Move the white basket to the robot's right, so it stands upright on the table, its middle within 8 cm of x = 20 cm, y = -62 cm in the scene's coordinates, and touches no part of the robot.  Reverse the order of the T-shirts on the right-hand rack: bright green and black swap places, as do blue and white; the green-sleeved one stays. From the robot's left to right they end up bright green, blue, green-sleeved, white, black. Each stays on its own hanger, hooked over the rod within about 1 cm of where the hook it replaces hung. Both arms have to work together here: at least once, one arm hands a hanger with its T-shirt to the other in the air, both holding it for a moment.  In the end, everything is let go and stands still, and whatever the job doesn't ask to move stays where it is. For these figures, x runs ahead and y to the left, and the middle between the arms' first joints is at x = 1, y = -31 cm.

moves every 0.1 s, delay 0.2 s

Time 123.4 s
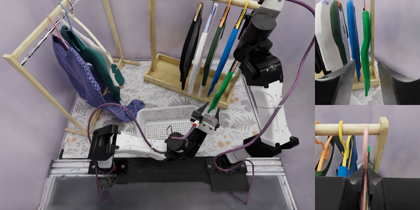C559 R588591388550494587587498450005 L552635335548461579585498447040

R501497498 L524485530
R501497498 L524486531
R501497498 L522487531
R501498498 L516490525
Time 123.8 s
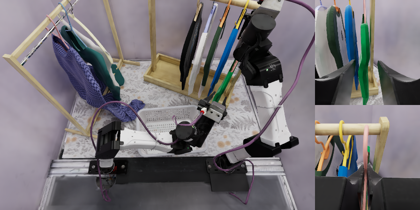C559 R588591388550494587587498450005 L558631342547461579585497448040

R501498498 L513492522499500500496
R501498498 L511492519
R501498498 L509492516
R501498498 L507493516
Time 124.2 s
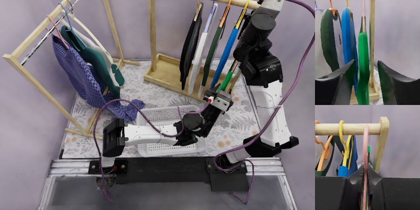C559 R588591388550494587587498450005 L563628349548462579585498447039

R501498498 L505493515
R501498498 L505492515
R501498498 L503492512
R501498498 L502493513500498498494
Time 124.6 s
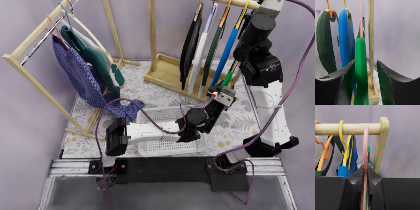C559 R588591388550494587587498450005 L565627352549462579585499447037

R501498498 L501493513500498498494
R501498498 L502492514500498498500
L501492514500498498500
L500493512499498498500
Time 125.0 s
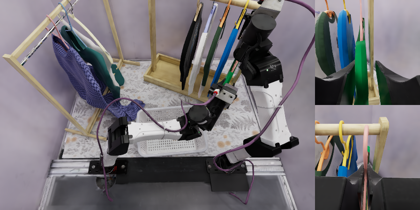C559 R588591388550494587587498450005 L567626354549462579585499447032

L499494509499498497500
L499494508499498497500
L498494508500498497500
L498495508500498497500
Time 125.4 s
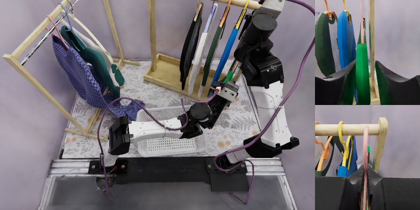C559 R588591388550494587587498450005 L567626355549463579585500447032

L497495507500498497500
L497496505500499497467
L498496502500499498467
L498497500500500498480
